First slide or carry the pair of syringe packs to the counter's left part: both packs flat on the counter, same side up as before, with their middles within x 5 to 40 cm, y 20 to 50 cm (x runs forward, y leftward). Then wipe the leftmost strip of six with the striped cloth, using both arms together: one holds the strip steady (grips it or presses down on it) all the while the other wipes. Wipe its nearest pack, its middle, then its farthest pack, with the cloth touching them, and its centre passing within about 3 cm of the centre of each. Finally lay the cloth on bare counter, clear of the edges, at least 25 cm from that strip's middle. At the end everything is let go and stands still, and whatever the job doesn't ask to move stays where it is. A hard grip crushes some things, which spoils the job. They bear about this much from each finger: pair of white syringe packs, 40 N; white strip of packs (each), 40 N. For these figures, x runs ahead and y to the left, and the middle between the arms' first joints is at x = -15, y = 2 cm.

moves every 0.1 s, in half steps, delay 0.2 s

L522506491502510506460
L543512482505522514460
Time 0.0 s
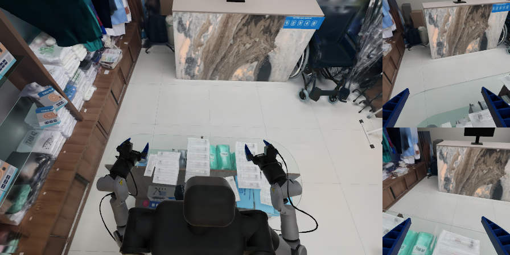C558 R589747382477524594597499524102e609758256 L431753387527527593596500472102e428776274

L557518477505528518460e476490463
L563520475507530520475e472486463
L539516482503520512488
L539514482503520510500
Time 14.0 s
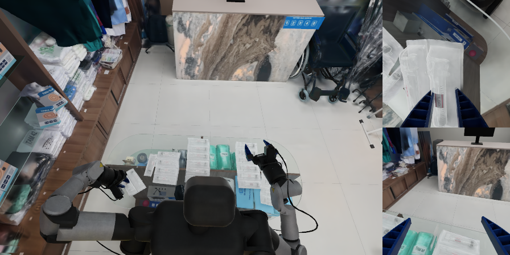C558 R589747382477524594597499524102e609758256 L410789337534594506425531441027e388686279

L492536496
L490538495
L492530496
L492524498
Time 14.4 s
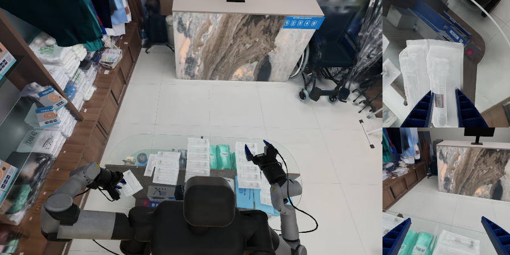C558 R589747382477524594597499524102e609758256 L407795337534594505426531441027e388688281

L494518498
L498514496
L500514498
L500514498
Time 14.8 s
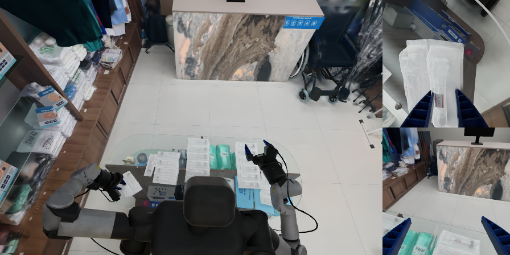C558 R589747382477524594597499524102e609758256 L406799337534594505426531440027e387690283

L500516498
L498516496
L498510496
L498504496500500500514
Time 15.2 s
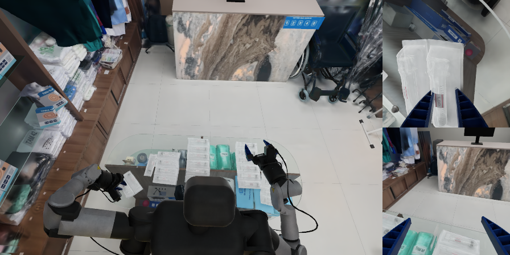C558 R589747382477524594597499524102e609758256 L406801337534594505426531440027e387692284

L500502498500500500514
L500502498498500500509
hold
hold
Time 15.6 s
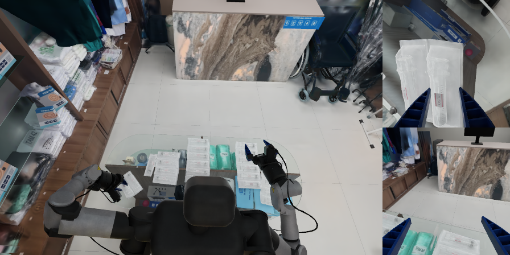C558 R589747382477524594597499524102e609758256 L406802337534594505426531440039e387692284

hold
hold
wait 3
R482514497498490496460 L500474498
R464526496494478494460 L500450500
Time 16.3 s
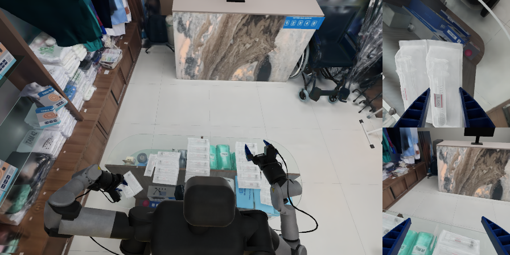C558 R589747382477524594597499524102e610757256 L406802337534594505426530440039e387691283

R456538494492472492460 L514436503502502502534
R456538494491472490474 L530434502502504502534
R466530494494480494487 L526448501502504502521
R468526496494482494500 L542474502502508506500
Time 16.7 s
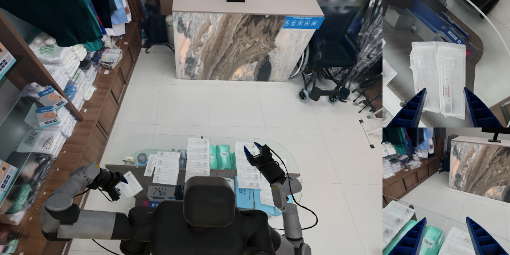C558 R580753381461530587591496542048e613754258 L408791336534594504425529441070e388687280

R464528496494478492500 L564492498502512508500
R462528496494476492500 L578494500502516508500
R478518499496486496500 L548496499502512506500
R478518497496486496500 L550498499502512504500
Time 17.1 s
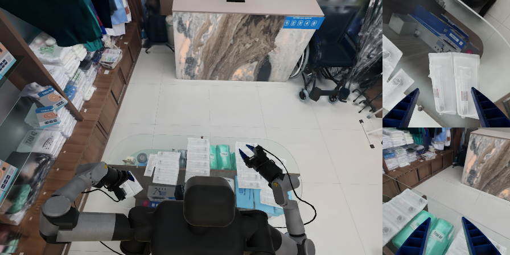C558 R573758380450535579583494555045e616752261 L419788335528596503420525445073e389685279

R468524496496482494500 L562500499502510508500
R462528496494478492500 L580500498502516508500
R474518497496484494500 L554500499502512504500
R476518497496486496500 L554500499502512504500
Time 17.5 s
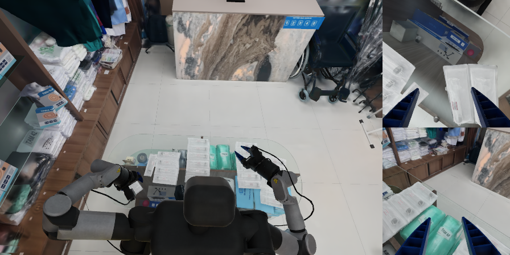C558 R567763379442540571575493565045e617751265 L430788335523597502415521452073e388687282

R468524496494480494500 L564500496500512508500
R462528496494478492500 L580500496500516506500
R474516499498486496500 L556498499502512504500
R474518495496484496500 L554498499502512504500
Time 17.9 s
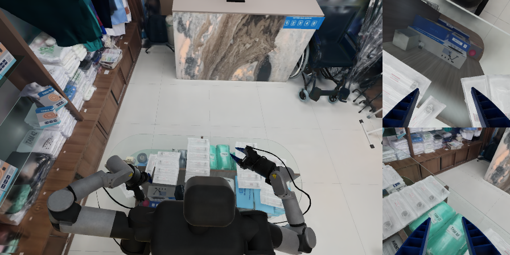C558 R561767378436545562566492574045e618750271 L442788334518598500411517458073e388693290

R468524494494480494500 L564500498502512508500
R464526496494478492500 L578500498502516508500
R474518497496484494500 L556500499502512504500e517552555
R474516497496484496500 L556500499502512504500e525550559
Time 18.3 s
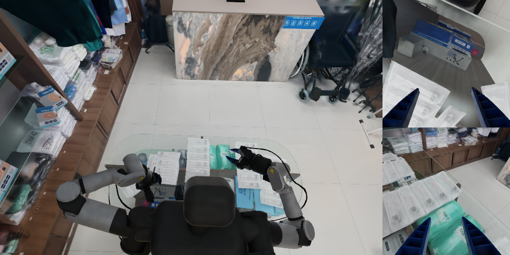C558 R555772377430549552556493583045e618749277 L454789334513599500407512465073e390702302

R468522496496480494500 L564502494500512508500
R462526496496478494500 L576500494500516508500
R472518498496486496500 L554500497500512504500
R472518498496486496500 L552500499500512504500e551500557
